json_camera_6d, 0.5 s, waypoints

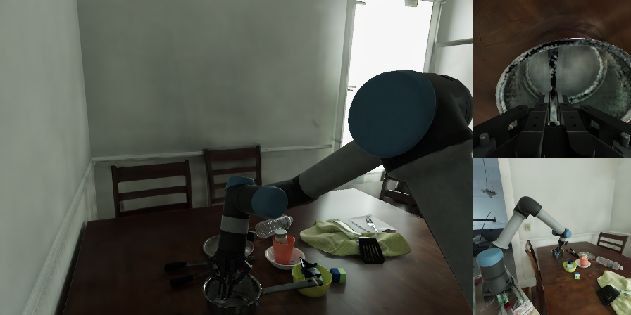R -29 353 791, -14 98 -13, 95 10 -31, 7. Camera 593, 2 -97 -22
{"arm": {"position": [-0.029, 0.353, 0.791], "rotation": [0.291, 0.162, 0.943, 0.946, 0.096, -0.309], "gripper": 0.007}}

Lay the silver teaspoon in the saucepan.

{"arm": {"position": [-0.029, 0.360, 0.794], "rotation": [0.293, 0.161, 0.943, 0.946, 0.096, -0.310], "gripper": 0.000}}
